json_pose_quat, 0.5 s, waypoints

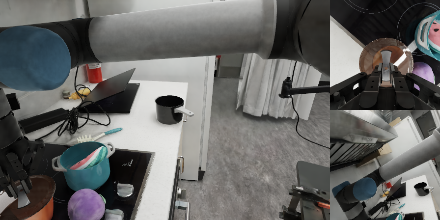R 753 302 304, -1 -4 -100, -50 -86 4, 12. Camera 375 444 614, 39 -81 -45, -90 -43 0
{"arm": {"position": [0.753, 0.302, 0.304], "rotation": [0.019, 0.965, -0.261, 0.000], "gripper": 0.012}}

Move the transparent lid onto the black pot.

{"arm": {"position": [0.745, 0.278, 0.359], "rotation": [-0.007, 0.967, -0.254, 0.000], "gripper": 0.000}}
